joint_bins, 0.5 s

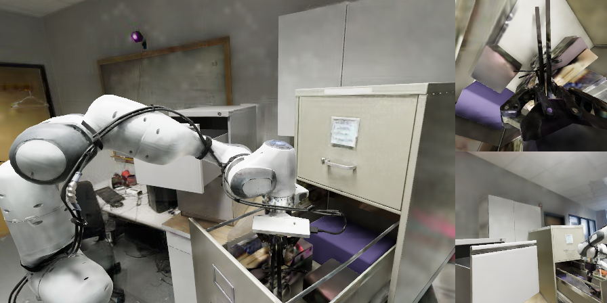R joints 2 -4 -44 -123 5 124 -64, 421 -347 302, 14 5 -99, -34 94 0, 33. Camera -150 -576 768, 80 55 -25, 56 -83 -4

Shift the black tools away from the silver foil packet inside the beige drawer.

122 157 132 154 150 120 118 1
